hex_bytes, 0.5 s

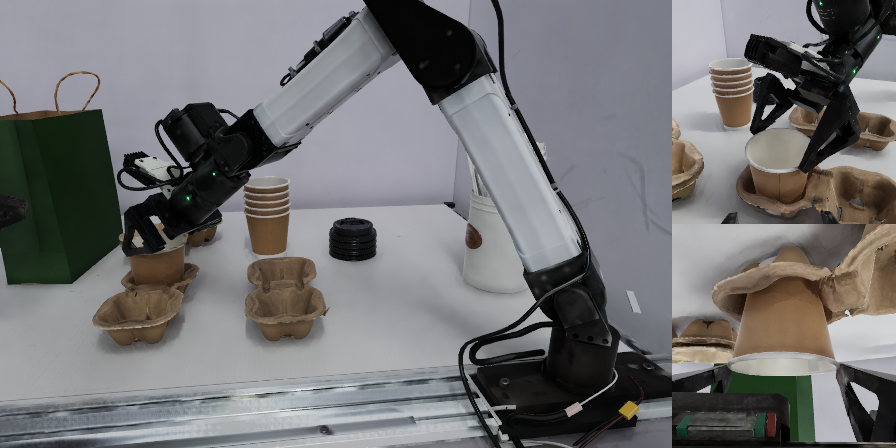R -273 238 667, -71 63 31, -40 0 -91, 91. L -420 172 591, 89 4 44, 45 -1 -90, 36. Camera 339, 0 31 95, 100 0 0

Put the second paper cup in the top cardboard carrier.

5CD75E58E84A78B8450008008008008008008009C8
